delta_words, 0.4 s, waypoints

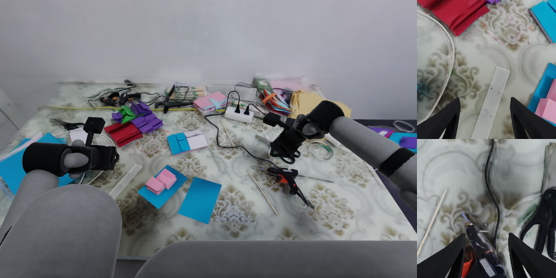R 241 545 477, -29 93 24, 65 1 76, 43. L -309 501 410, 5 76 65, 100 0 -9, 50. Base. Camera 643, 0 72 70, 100 -1 0

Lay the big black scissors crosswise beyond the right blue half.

R right 0 open 2 L right 0 open 2 B519495500
